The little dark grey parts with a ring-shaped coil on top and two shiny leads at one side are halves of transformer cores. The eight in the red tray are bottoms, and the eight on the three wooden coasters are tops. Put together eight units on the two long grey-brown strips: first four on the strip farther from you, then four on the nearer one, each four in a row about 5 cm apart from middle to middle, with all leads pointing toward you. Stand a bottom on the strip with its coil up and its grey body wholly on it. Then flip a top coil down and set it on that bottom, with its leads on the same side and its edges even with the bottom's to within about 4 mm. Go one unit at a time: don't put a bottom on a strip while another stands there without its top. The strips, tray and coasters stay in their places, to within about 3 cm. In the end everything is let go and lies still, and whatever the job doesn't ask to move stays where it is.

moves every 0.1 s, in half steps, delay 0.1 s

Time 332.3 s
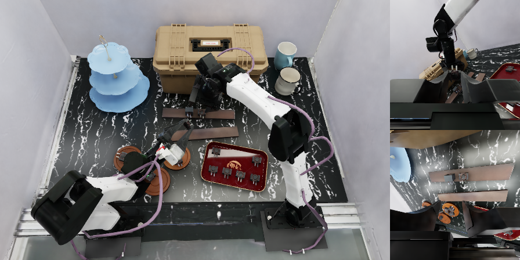C561 R498705391470589534591537483059 L494680356575464556566552446031

R481476437443496536500
R481478437442496534500
R480480435442496534500
R480476435443496536500
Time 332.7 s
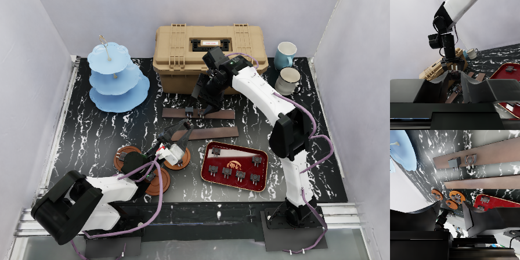C561 R497701386456589514584546473059 L494680356575464556566552446031

R478470435444496538500
R478468440444496538500
R478468440442496538500
R480470439442496538500
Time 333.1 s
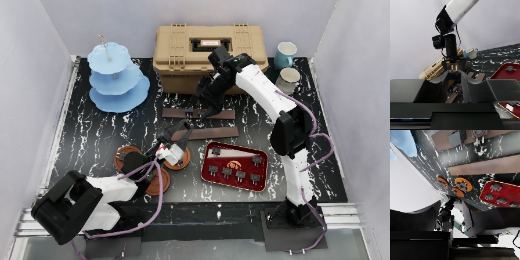C561 R496697380442581495577552462059 L494680356575464556566552446031

R481470443440496539500
R484472444440496539500
R485474448447496534500
R487478451453496528500
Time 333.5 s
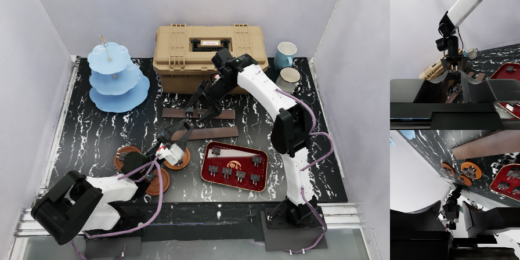C561 R494693375430568478568554451059 L494680356575464556566552446031

R487480456465496520500
R486478460476496514500
R490482463482498509500
R491478467489498509500
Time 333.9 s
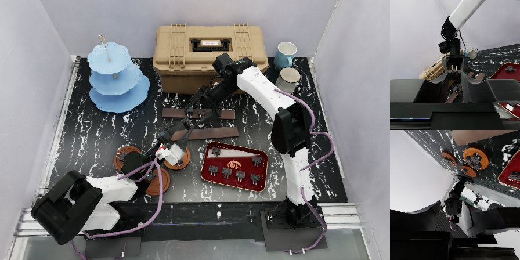C561 R494692372427561471565552444059 L494680356575464556566552446031

R488472460489496509500
R484460455492492512500
R484454455494492513500
R484454455497490514500
